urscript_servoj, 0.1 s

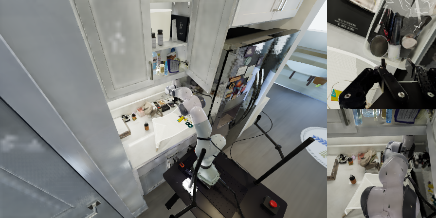R joints -8 46 -25 -72 13 120 133, 683 -348 100, 3 -12 -99, 24 -96 12, 46. Camera -170 600 1099, 56 -49 -66, -66 -75 0
servoj([-0.1464, 0.8023, -0.4357, -1.2651, 0.2310, 2.0901, 2.3159])
rq_move(123)

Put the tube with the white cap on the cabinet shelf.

servoj([-0.1671, 0.8736, -0.4376, -1.1467, 0.2461, 2.0281, 2.3827])
rq_move(124)
